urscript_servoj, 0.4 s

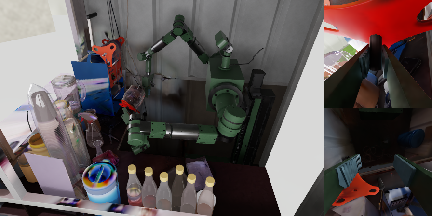R joints -129 -111 -106 100 -128 -57 -30, 486 -252 65, 1 27 -96, 8 96 27, 61. L joints -11 75 66 -101 61 78 -115, 564 54 128, 62 -76 20, -36 -50 -79, 17. Camera 185 1125 905, 11 -82 -56, -99 -14 0
servoj([-2.2516, -1.9286, -1.8579, 1.7439, -2.2311, -0.9982, -0.5295]) # right
rq_move(74) # right
servoj([-0.1862, 1.3160, 1.1564, -1.7597, 1.0630, 1.3690, -1.9997]) # left
rq_move(203) # left

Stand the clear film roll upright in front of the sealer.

servoj([-2.1712, -1.9022, -1.8220, 1.9300, -1.8484, -1.0496, -0.7198]) # right
rq_move(77) # right
rq_move(255) # left
